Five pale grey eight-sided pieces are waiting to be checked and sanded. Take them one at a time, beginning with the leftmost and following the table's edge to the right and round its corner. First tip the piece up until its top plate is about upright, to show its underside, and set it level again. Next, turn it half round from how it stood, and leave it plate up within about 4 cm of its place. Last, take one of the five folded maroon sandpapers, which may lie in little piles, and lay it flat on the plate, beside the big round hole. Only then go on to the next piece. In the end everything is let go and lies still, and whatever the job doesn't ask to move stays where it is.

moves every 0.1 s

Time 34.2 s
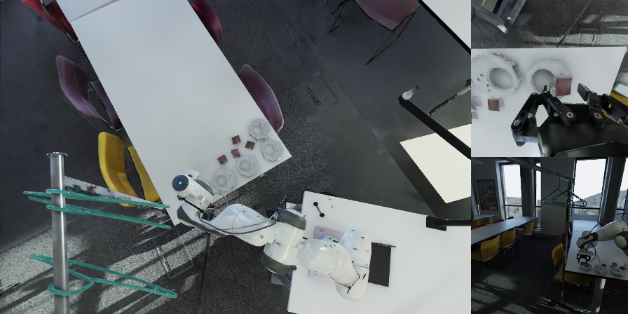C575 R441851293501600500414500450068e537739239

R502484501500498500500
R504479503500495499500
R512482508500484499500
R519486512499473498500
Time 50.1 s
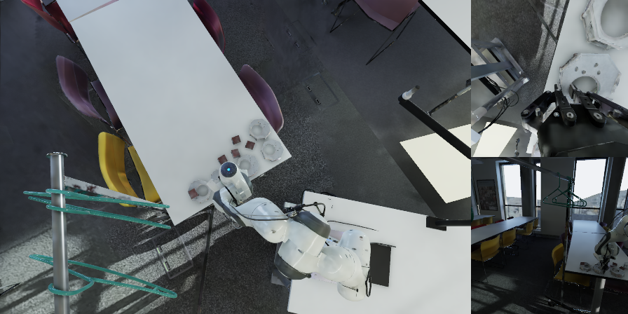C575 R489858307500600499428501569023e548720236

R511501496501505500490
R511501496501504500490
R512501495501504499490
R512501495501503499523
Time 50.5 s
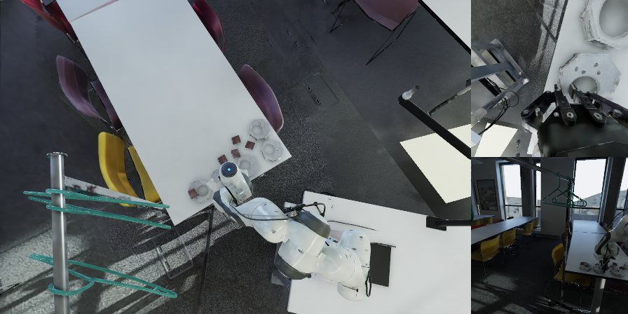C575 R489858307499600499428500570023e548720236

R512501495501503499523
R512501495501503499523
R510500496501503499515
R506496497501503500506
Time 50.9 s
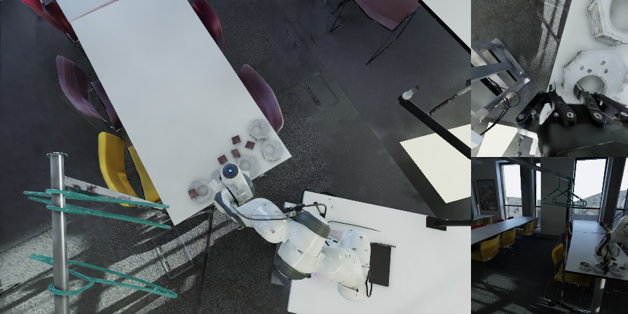C575 R492860307501600499429501571046e548721236

R502494498
R501493499
R500493499
R500494499
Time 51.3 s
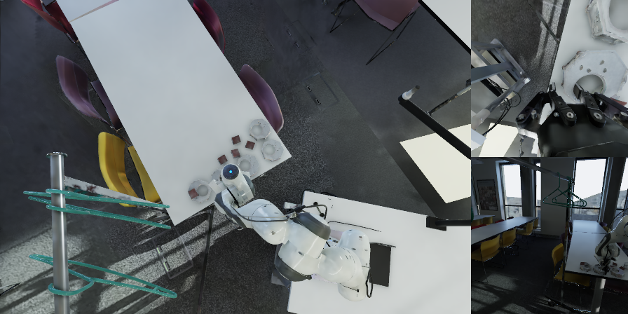C575 R492859307501600500431500572046e548720235

R500496499
R501498499
hold
hold
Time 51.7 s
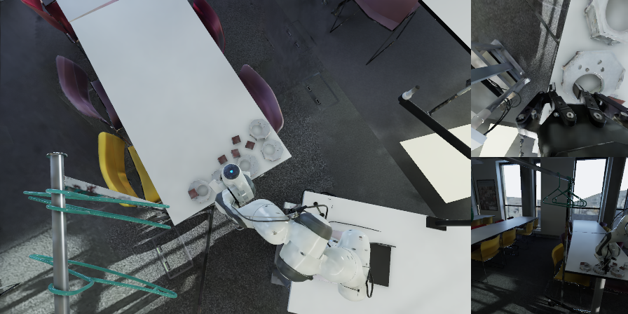C575 R492858306500600500431500572046e549719235

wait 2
R500495500
R500489500
R500478500
R501468500
R503468509499491499500
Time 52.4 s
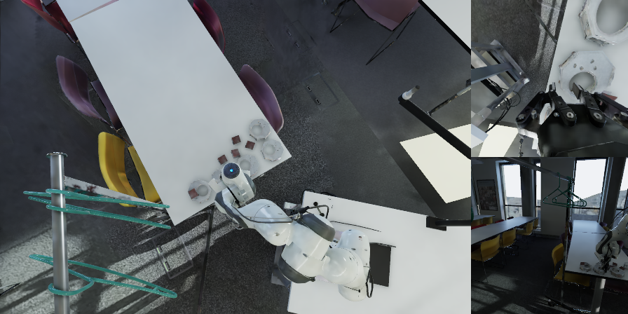C575 R491853307499600501430499572046e551717235

R505472518499483498500
R509482540499467498500
R510491559499454498500
R510498576499444498521
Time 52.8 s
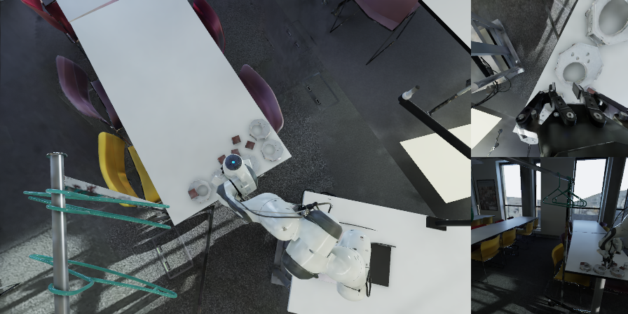C575 R494846317499600501411499546048e554715239

R508502585498440498521
R504507581499443498518
R500511574499447498509
R497515559499456498500
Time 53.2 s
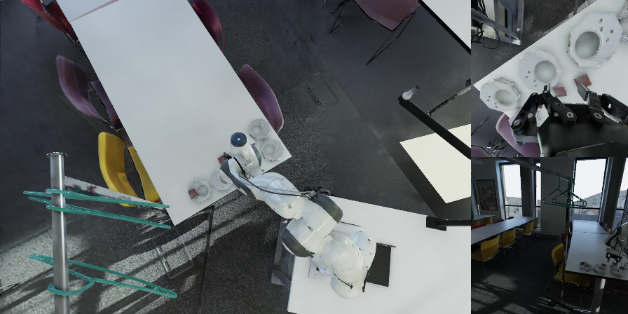C575 R498845340499600501400499493068e556721252

R495517547499463498500
R494517533499474498500
R494516524499482498500
R495513515499489498500
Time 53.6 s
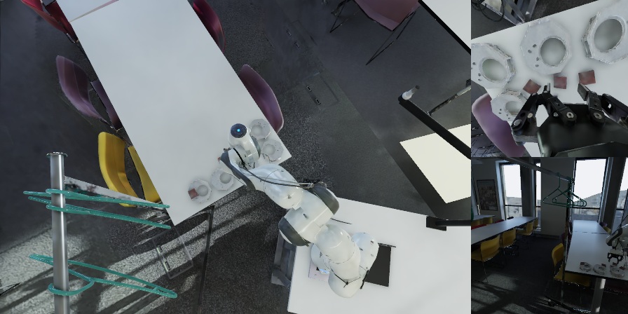C575 R498848348499600501405499469068e556726259

R496510510499493498500
R497507507499496498500
R498506506499497498500
R499506506498497498500
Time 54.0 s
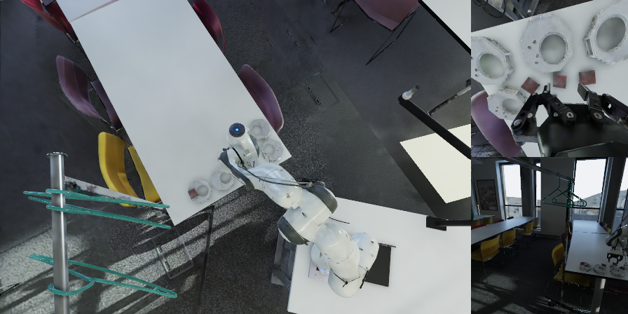C575 R497848349500600501406500466068e556728260

R499506506
R499505505
R499503504
hold
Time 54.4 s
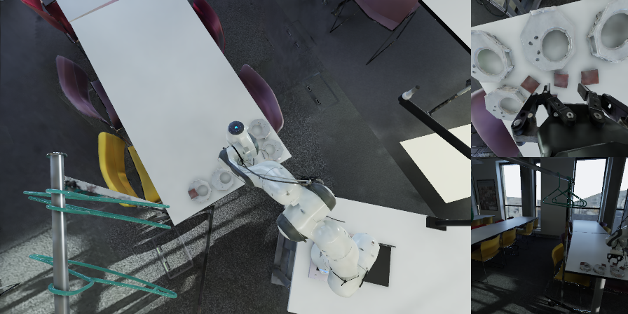C575 R497850351501600499407501464068e556730262

hold
R500498498
R501498498
R501499498
R501499498
R501499498
R501499498
R501499498
R501499498
R501499498
R501499498
R501499498
R501499498
R501499498
R501499498
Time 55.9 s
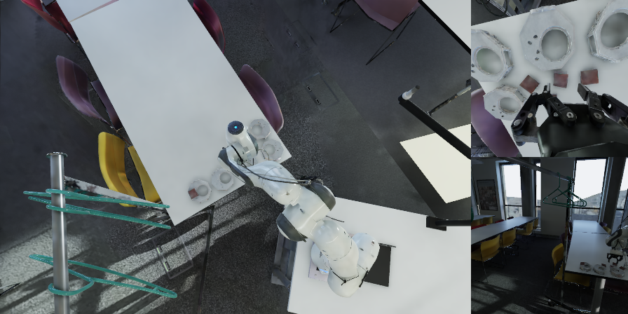C575 R497850351501600499407501464068e556731262

R501499498
hold
hold
hold
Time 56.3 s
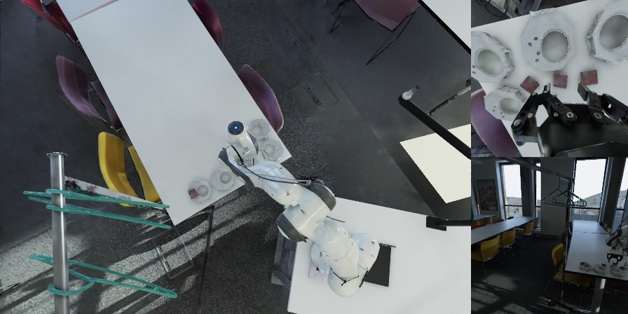C575 R497850350501600499407501464068e556730262

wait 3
R500503502501501500500
R500505503501502500500
R500512503
R499517504
R498524505
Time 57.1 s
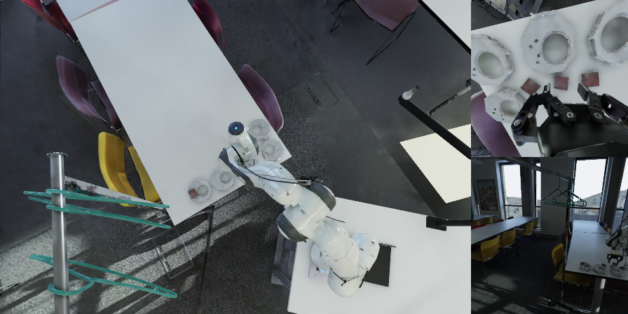C575 R498852349502600498406501465068e556731262

R496529507
R494531507
R493531507502502502500
R492526508502502502500
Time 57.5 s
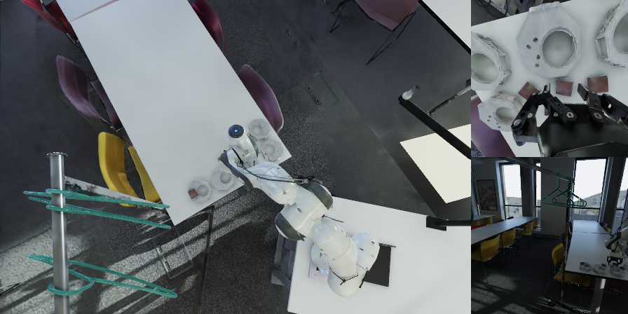C575 R499858349503600499406502465068e554733263

R491521508501502503500
R491515509501502503500
R490510509501502503500
R490508510501502503500
